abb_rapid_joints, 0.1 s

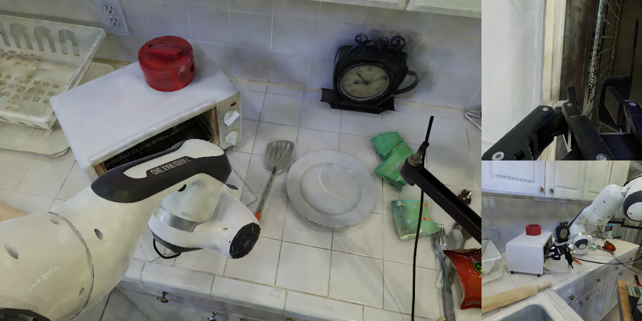R joints 45 36 -61 -130 138 123 -44, 672 -87 75, 87 26 -41, 38 16 91, 35. Camera 158 -102 792, 53 -17 -83, -33 -94 -2
MoveAbsJ [45.0,36.0,-60.7,-129.6,138.1,122.7,-44.3], vmax, fine, tool0;
g_MoveTo 35.2;

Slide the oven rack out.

MoveAbsJ [43.2,36.9,-59.2,-128.5,137.8,121.4,-41.9], vmax, fine, tool0;
g_MoveTo 0.0;
